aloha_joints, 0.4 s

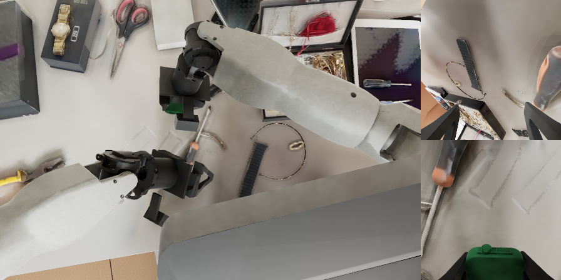R joints -26 -21 53 95 37 26 85, 433 73 65, -21 34 -92, 25 92 29, 46. L joints 34 62 -82 -124 -87 -36 15, 279 61 85, -4 -61 -79, 55 65 -53, 63. Camera 161 60 992, 19 -5 -98, -23 -97 0
[0.596, 1.084, -1.434, -2.173, -1.520, -0.628, 0.266, 0.70, -0.461, -0.373, 0.932, 1.650, 0.641, 0.455, 1.485, 0.51]

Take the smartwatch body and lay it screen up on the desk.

[0.602, 1.086, -1.455, -2.324, -1.334, -0.721, 0.780, 0.72, -0.644, -0.236, 1.155, 1.503, 0.813, 0.441, 1.521, 0.02]
